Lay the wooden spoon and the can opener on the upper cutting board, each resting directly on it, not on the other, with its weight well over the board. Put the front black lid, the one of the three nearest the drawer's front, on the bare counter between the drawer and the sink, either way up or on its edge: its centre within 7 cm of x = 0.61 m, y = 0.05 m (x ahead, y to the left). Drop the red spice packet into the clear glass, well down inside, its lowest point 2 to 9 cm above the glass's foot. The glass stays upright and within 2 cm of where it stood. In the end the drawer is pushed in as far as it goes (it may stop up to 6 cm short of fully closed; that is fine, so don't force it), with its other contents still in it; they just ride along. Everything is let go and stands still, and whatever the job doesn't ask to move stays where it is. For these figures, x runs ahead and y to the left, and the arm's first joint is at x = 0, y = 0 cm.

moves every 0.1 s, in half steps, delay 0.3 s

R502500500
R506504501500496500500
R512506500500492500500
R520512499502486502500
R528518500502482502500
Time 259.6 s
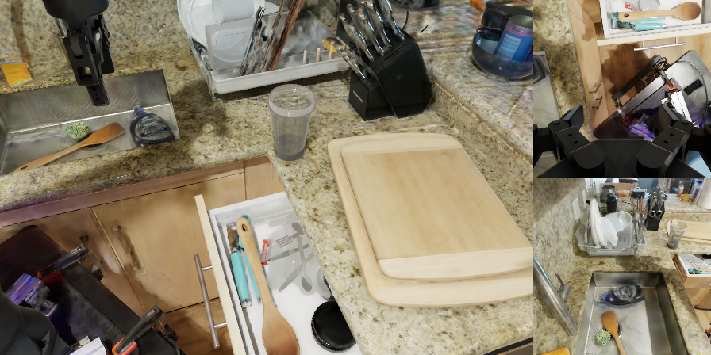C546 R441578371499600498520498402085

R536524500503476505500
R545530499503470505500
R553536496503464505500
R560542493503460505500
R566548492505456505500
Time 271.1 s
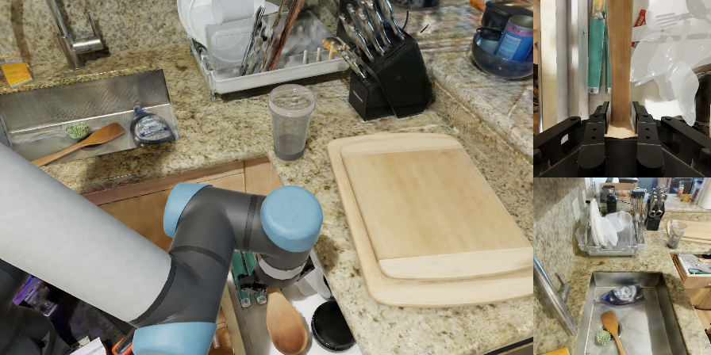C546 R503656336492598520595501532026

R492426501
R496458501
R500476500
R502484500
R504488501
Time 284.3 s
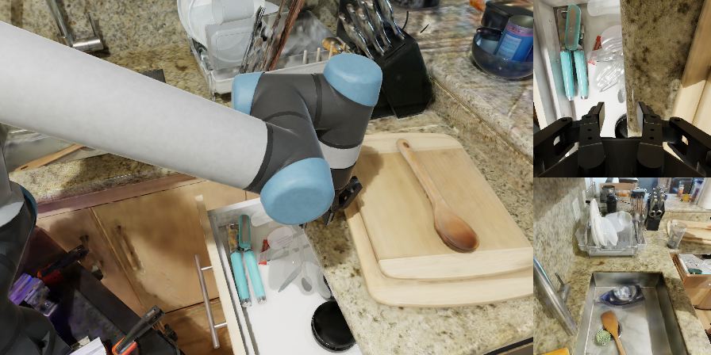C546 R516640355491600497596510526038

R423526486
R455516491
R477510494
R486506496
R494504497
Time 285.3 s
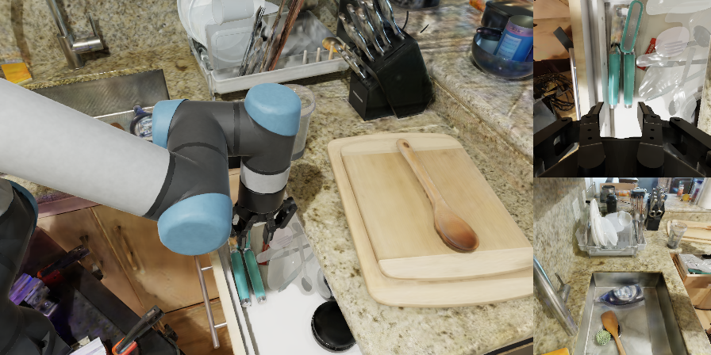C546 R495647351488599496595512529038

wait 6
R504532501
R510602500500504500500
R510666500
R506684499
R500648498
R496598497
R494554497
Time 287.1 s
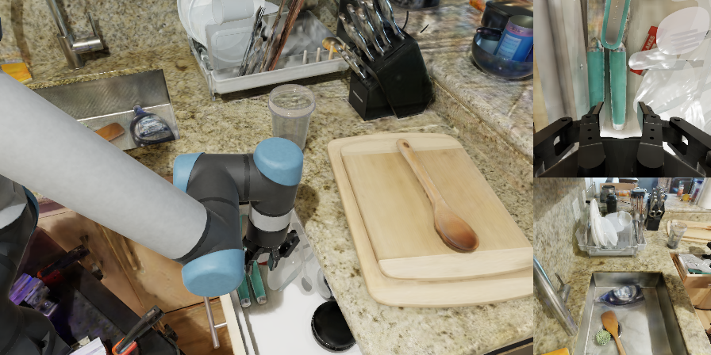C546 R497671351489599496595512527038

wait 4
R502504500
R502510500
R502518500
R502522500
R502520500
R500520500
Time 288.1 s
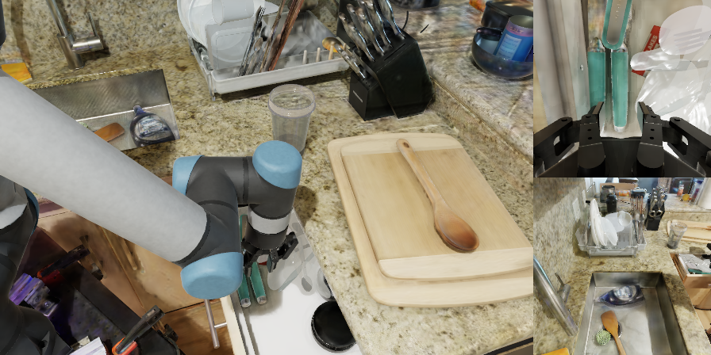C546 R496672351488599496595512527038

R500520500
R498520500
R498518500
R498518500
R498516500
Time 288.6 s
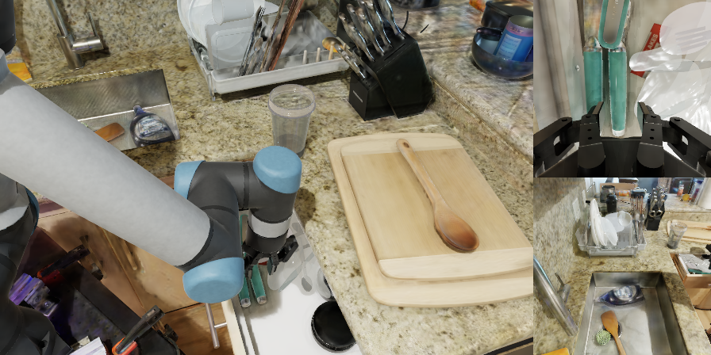C546 R497675351488599496595512527038

R498516500
R498516500
R500514500
R500512498
R500510498
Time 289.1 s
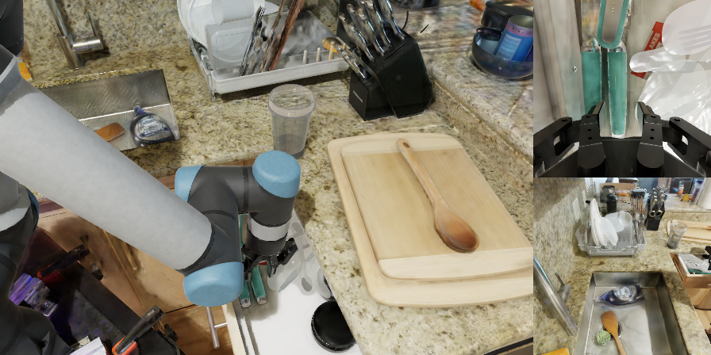C546 R496677351488599496595512527038

R500510498
R498510500
R498510500
R498510500
R498510500
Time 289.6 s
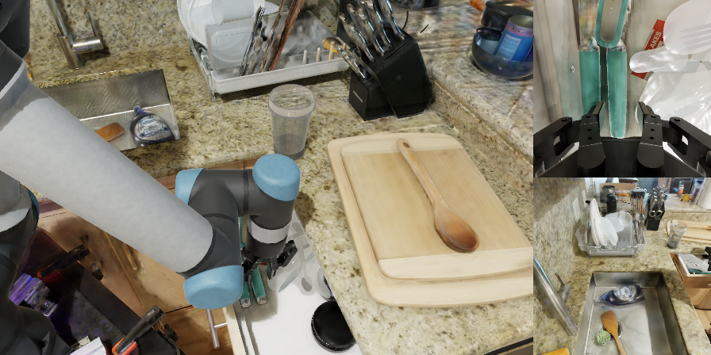C546 R496679351488599496595512527038

R498510500
R498510500
R500510500
R500510500
R500508500
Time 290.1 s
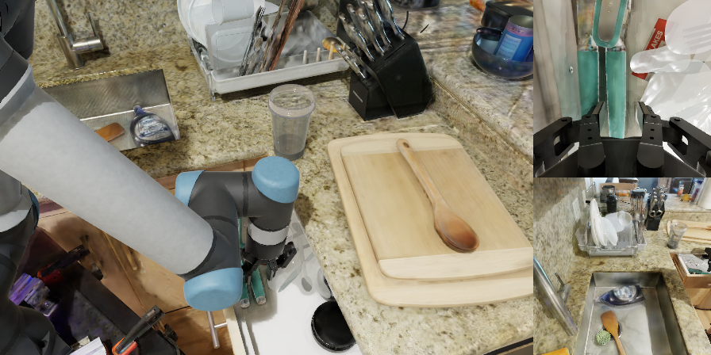C546 R496680351489599496595512527038

R500506500
R500504500
hold
hold
hold
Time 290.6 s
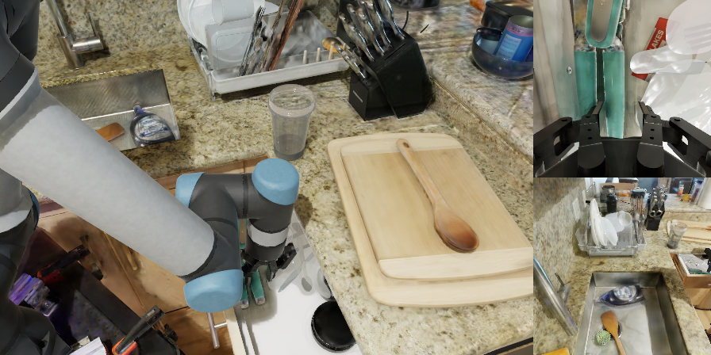C546 R496681351489599496595512527038

R500502500500500500462
R500500500500500500462
R500500500500500500462
hold
R500500500500500500472
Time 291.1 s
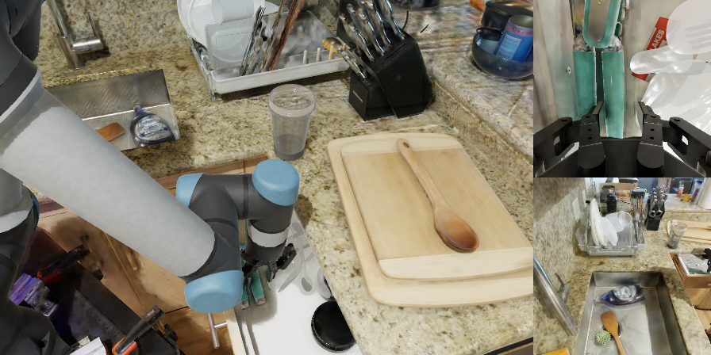C546 R496681351488599496595512527038

R498500500500500500479
R498500500500500500479
R500500500500500500479
hold
hold
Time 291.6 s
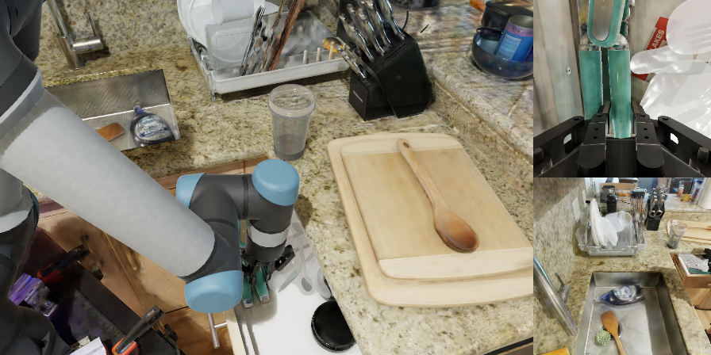C546 R496681351488599496595512527021

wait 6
R502488500
R512458498
R523412498
R531360495
R533312493
R526280490
R514270488
R500284488
R494326489
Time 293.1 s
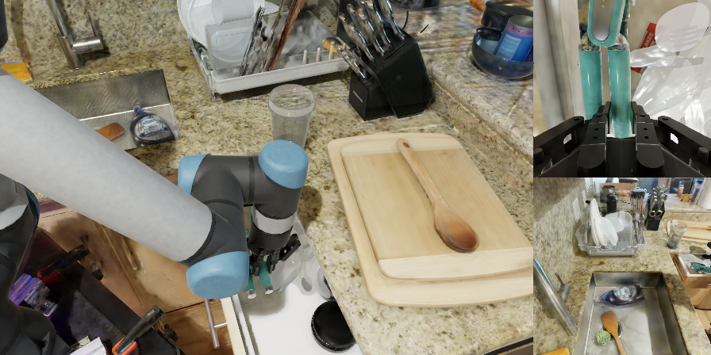C546 R499665350487599496595513527021

R493378493
R497424495
R500456498
R502474498
R504484499
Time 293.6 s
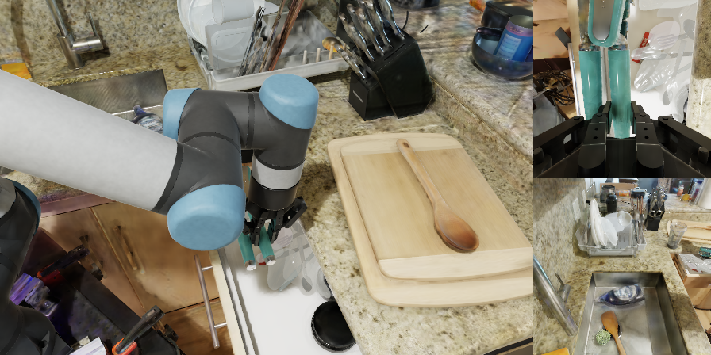C546 R498639349487599496595513527021

R504488499
R504494501
hold
hold
hold
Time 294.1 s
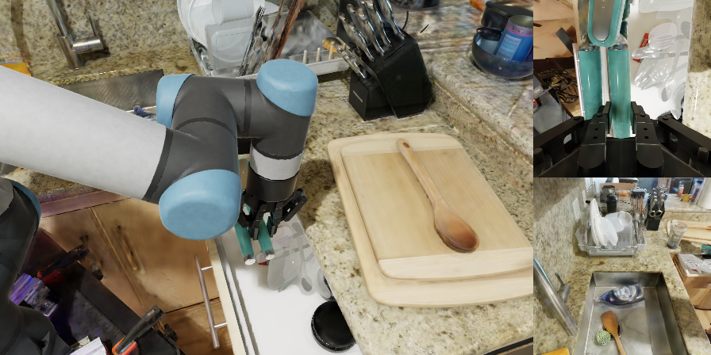C546 R499636349488599496595512527021

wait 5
R498504500
hold
hold
hold
R506498501
R529494507
R563486512500504500490
R606478521500506500490
R645472529500508500490
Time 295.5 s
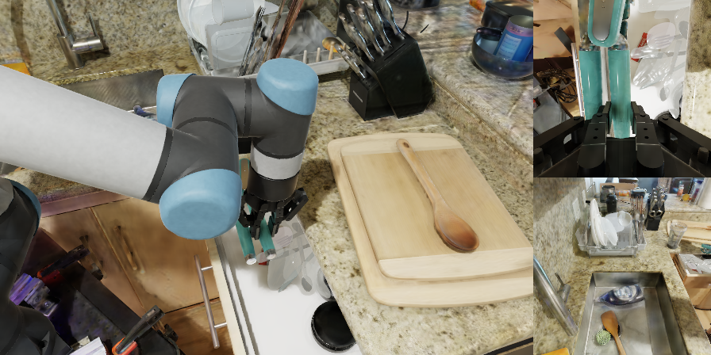C546 R499636349488599496595512527021

R680472537500512500490
R705476545500512500490
R719482551500514500490
R724492554500516500490
R720502555500516500490
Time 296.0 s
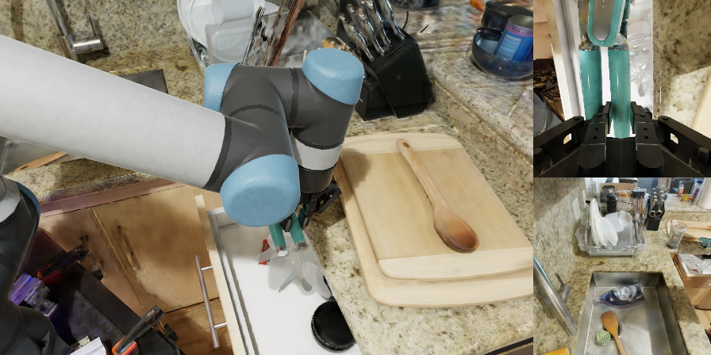C546 R518633352488599497596513523021

R706512555500516500490
R686518552500514500490
R658522548500512498490
R627522541500510498490
R592518531500508498490
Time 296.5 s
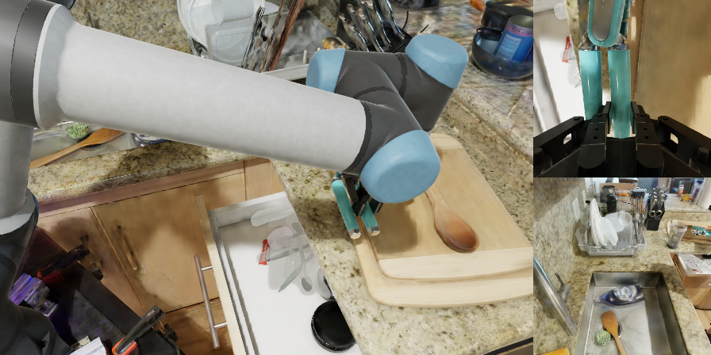C546 R551633360487599497598513516021

R560512520
R535506512
R519502507
R509500506
R506498503
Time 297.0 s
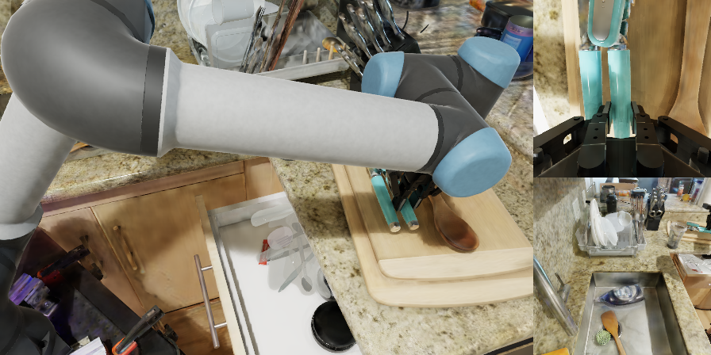C546 R566636365488599498599512511021

hold
hold
hold
hold
hold
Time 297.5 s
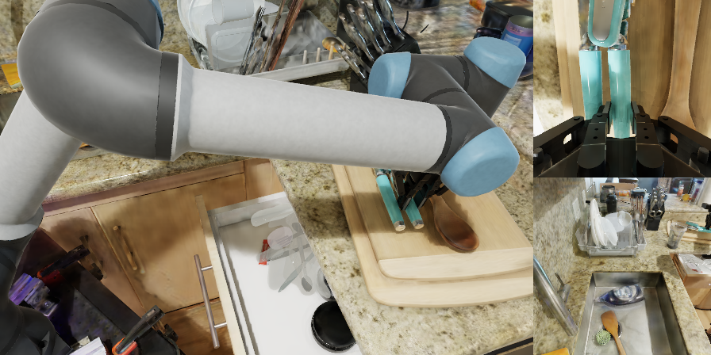C546 R568636365488599498599512511021

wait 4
R500496500
R500496500
R500500500
R500504500
R500508500
R500512500
R500512500
R500514500
R500512500
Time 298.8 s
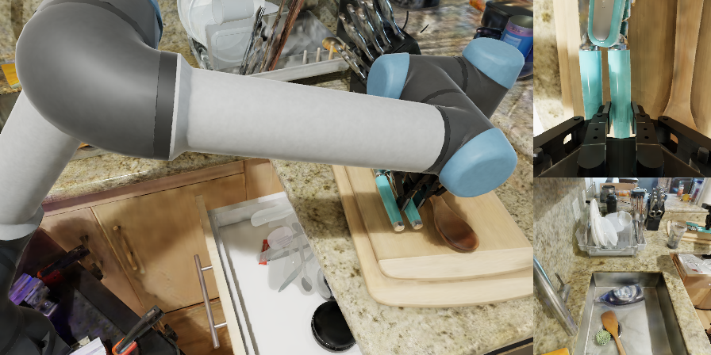C546 R568637365488599498599512511021

R500512500
R500514500
R500514500
R500516500
R500516500
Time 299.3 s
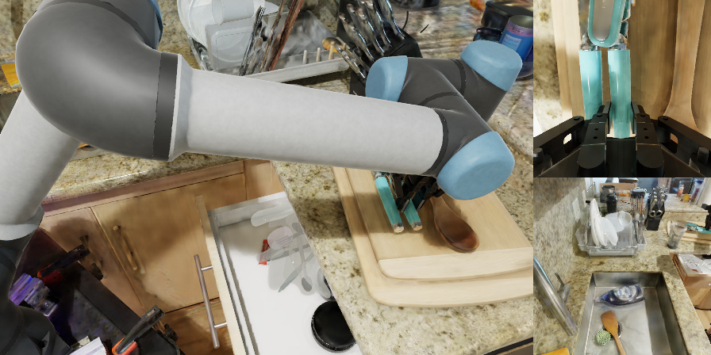C546 R568638365488599498599512511021

R500518500
R500518500
R500520500
R500520500
R500522500
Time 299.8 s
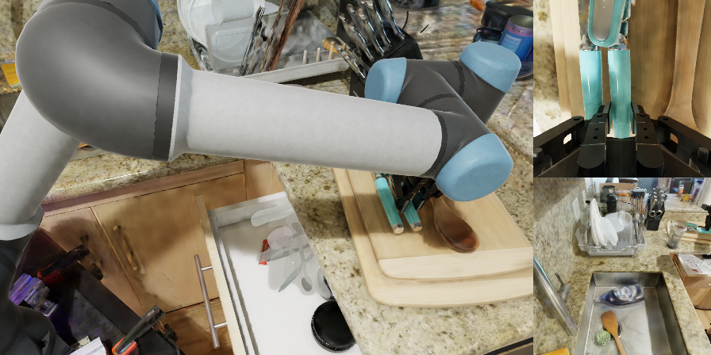C546 R568638365489599498599511511021

R498520500
R498518500
R498516500
R500516500
R500514500
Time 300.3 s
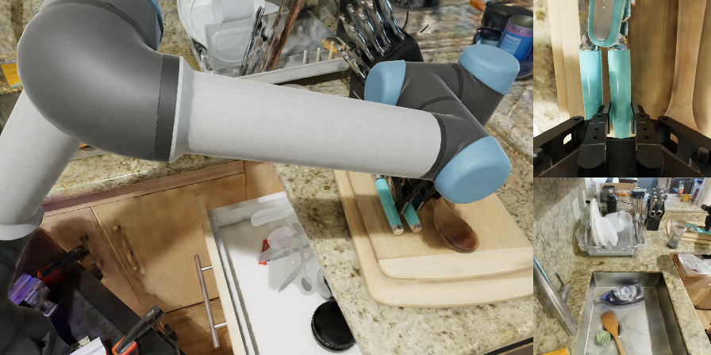C546 R568639365489599498599511511021

R500512500
R500510500
R500506500
hold
hold
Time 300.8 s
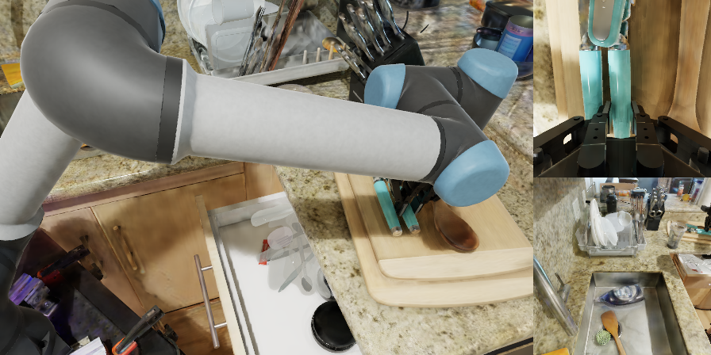C546 R568641365488599498599512511021

hold
R500496500
R500496500
R500496500
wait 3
R500496500500500500514
R500496500500500500507
R500496500500500500507
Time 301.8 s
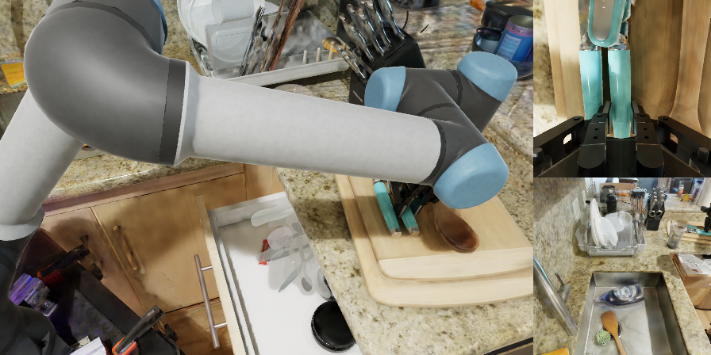C546 R568642365488599498599512511021

R500496500500500500507
R502496500500500500507
hold
hold
hold
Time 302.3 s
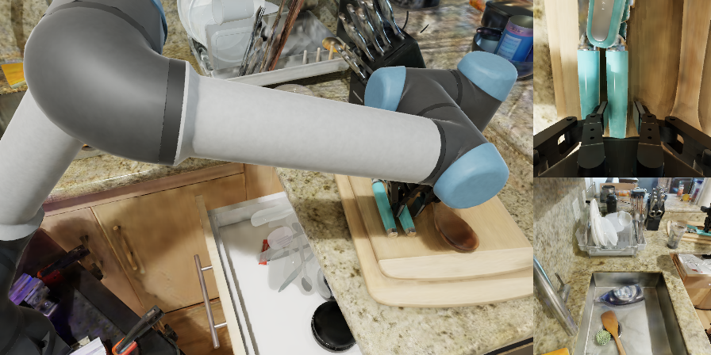C546 R567642365488599498599513511028

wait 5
R498492500
R498480500
R498468500
R500460500
R500454500500500500507
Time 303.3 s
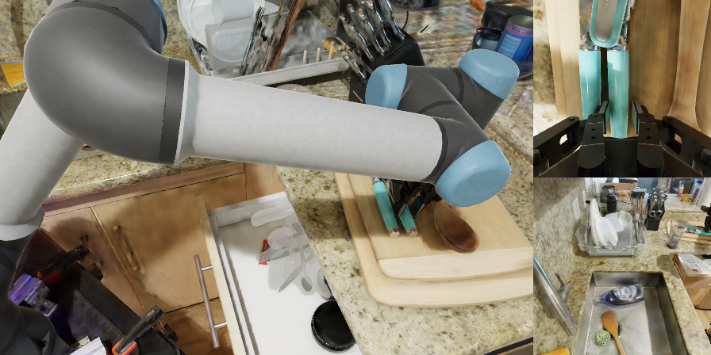C546 R568641365488599498599513511028

R500450500500500500507
R500448500500500500507
R500446500500500500507
R500446500
R500446500
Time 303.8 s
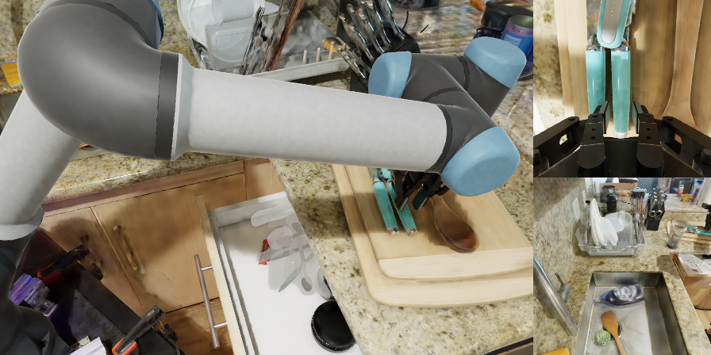C546 R568635365487599498599513511032

R500454500
R500464500
R500476500
R500484500
R500490500
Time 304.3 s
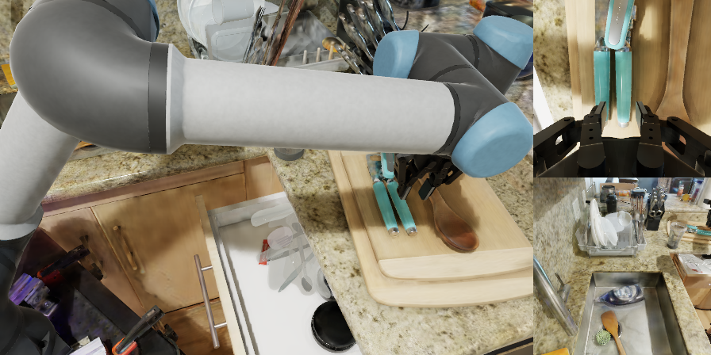C546 R568628365487599498599513511035

R500492500
R500494500
hold
hold
hold
